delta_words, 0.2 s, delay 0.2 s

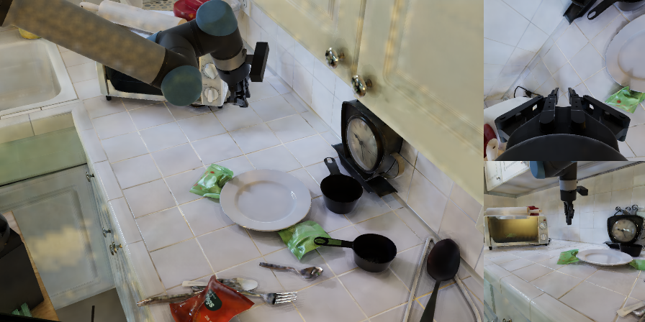R -1 734 1172, 19 90 38, -20 42 -89, 22. Camera 903, -1 62 78, 100 1 0

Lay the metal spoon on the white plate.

R right 76 down 55 near 181 tipnear 12 cw 2 tipleft 3
